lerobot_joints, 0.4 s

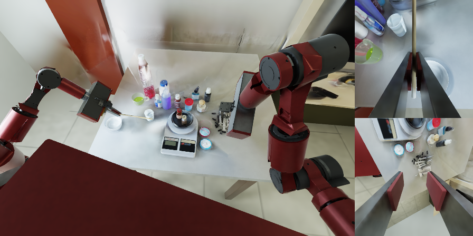R joints 156 -113 -114 -91 5 139 -58, 455 -43 270, 38 3 -93, 92 6 38, 36. L joints -90 -58 88 -121 -65 92 65, 444 440 83, 22 -57 -79, -97 -10 -20, 5. Torso joints 568. Base. Head 20 54. Camera 93 23 711, 55 19 -81, 34 -94 1
{"right_j1.pos": 156.4, "right_j2.pos": -112.6, "right_j3.pos": -113.8, "right_j4.pos": -91.0, "right_j5.pos": 4.5, "right_j6.pos": 138.5, "right_j7.pos": -57.8, "right_grip.pos": 39, "left_j1.pos": -89.8, "left_j2.pos": -58.3, "left_j3.pos": 87.7, "left_j4.pos": -120.8, "left_j5.pos": -65.1, "left_j6.pos": 91.6, "left_j7.pos": 64.8, "left_grip.pos": 5, "t1.pos": 568.4, "forward.pos": 0.0, "left.pos": 0.0, "turn_left.pos": 0.0, "pan.pos": 19.5, "tilt.pos": 54.4}

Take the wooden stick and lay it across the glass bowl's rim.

{"right_j1.pos": 156.4, "right_j2.pos": -112.6, "right_j3.pos": -113.8, "right_j4.pos": -91.0, "right_j5.pos": 4.5, "right_j6.pos": 138.5, "right_j7.pos": -57.8, "right_grip.pos": 37, "left_j1.pos": -81.5, "left_j2.pos": -53.4, "left_j3.pos": 76.1, "left_j4.pos": -120.4, "left_j5.pos": -68.1, "left_j6.pos": 90.0, "left_j7.pos": 76.8, "left_grip.pos": 0, "t1.pos": 568.4, "forward.pos": 0.0, "left.pos": 0.0, "turn_left.pos": 0.1, "pan.pos": 19.5, "tilt.pos": 54.4}
